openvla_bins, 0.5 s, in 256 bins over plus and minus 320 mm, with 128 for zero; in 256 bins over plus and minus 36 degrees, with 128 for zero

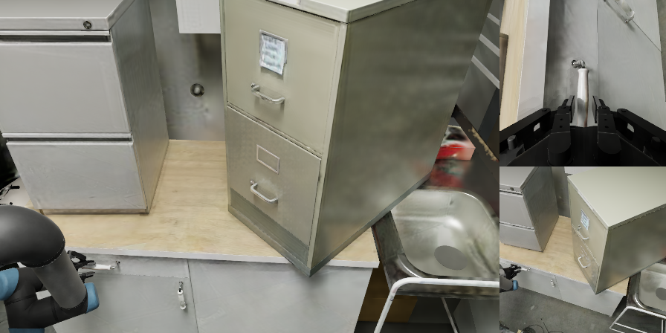R -523 333 1283, 41 9 91, -4 100 -8, 25. Camera 976, 0 -79 -61

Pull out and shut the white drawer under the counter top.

129 128 130 128 128 128 75
